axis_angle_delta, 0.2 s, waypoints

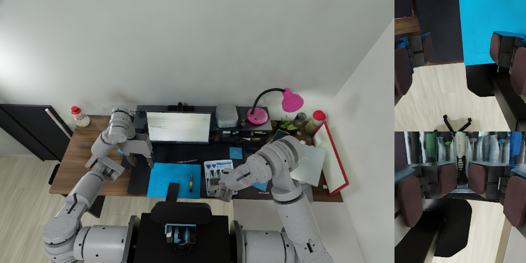R 364 -165 16, 17 3 -99, 7 -100 -1, 19. L 439 270 207, 0 0 -100, -13 -99 0, 91. Camera -104 -39 1334, 57 1 -82, 3 -100 1

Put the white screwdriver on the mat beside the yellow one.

right position: 0.0 0.0 0.0; rotation: 0.24 -0.34 0.91 0.1; gripper: 1.8
left position: 0.0 0.0 0.0; rotation: 0.17 -0.82 -0.55 0.1; gripper: 9.5
